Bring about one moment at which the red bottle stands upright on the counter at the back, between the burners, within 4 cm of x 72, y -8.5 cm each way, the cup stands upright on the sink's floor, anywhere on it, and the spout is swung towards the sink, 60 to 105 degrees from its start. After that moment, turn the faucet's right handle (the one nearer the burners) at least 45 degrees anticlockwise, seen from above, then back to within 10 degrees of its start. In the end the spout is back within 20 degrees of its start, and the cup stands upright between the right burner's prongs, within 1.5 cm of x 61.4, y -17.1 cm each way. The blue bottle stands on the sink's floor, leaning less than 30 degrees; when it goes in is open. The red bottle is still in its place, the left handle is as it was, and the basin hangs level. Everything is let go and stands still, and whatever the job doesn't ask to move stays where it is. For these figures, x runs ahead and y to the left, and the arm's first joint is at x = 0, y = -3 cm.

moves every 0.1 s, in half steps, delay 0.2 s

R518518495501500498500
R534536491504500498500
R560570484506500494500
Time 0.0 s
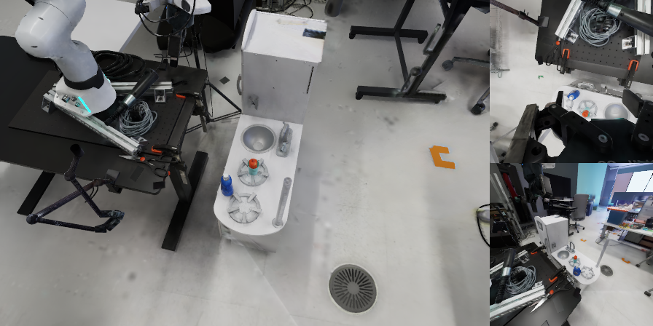C559 R448678447477594476500525597087e352572469

R576598475507500493500
R593628468510500492494
R604646461510502492494
R613656459511502490493
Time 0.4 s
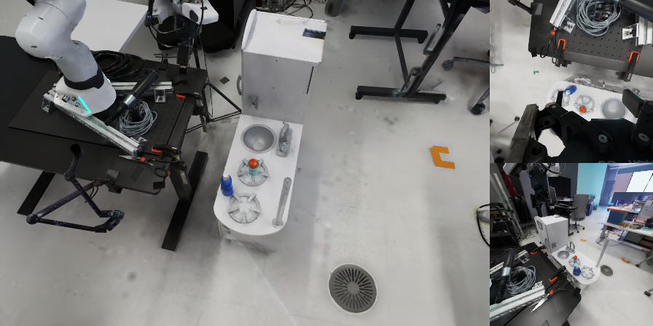C559 R457690447482596479500521598085e362572466

R621658457511502490500
R627658459511502490495
R630660458511502490500
R633662458511502490494
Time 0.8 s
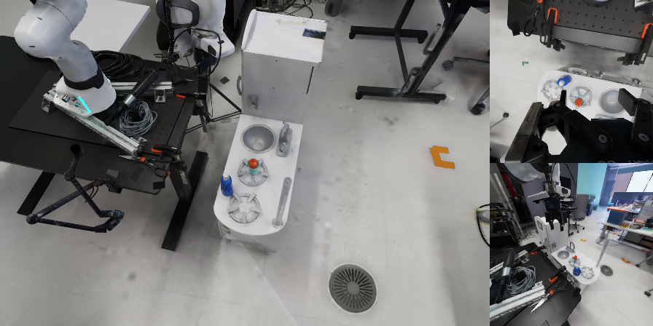C559 R470712442487598486500514599078e385576460

R634662459511502490500
R634664459511500490494
R633666458509498489500
R628672457510498488495
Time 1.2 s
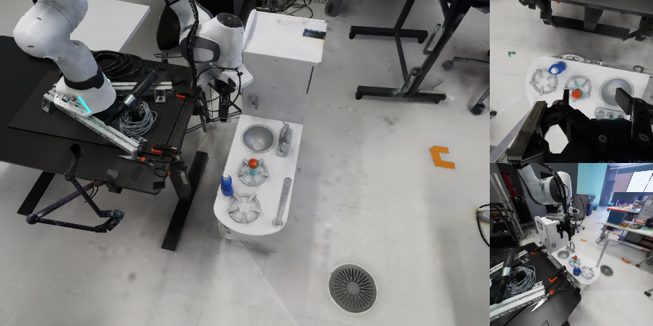C559 R486735438491599492503508600071e408588451

R623676458510496488500
R608676463509496489500
R596674467509496489500
R574656474505496492500
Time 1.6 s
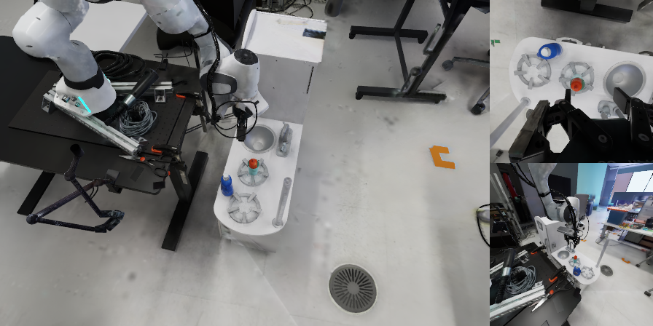C559 R500759434496600498503502600066e425606444

R559640479504496493500
R547600483502496494500
R539566485501496496500
R529530485
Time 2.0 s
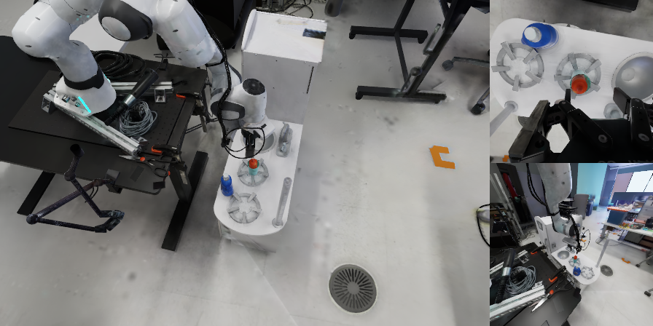C559 R506781433498600501503499600066e435624439

R522504485
R513490487
R507484490
R507486490
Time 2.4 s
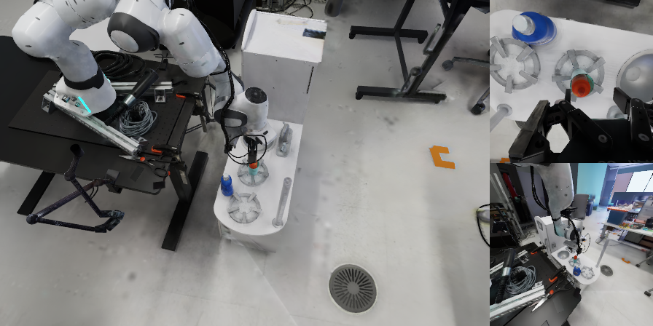C559 R508785432498600501503499600066e437630439

R505486489
R505486489
R504486491
R504486491
R505486489
R504486491
R500490493
R498494496
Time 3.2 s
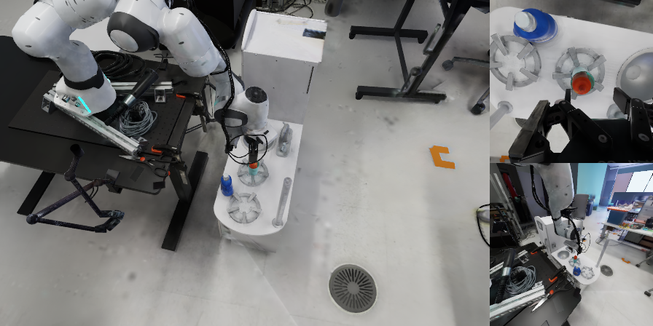C559 R509783432499600501502499600066e436629439

R494498501
R493500503
R495502504
hold
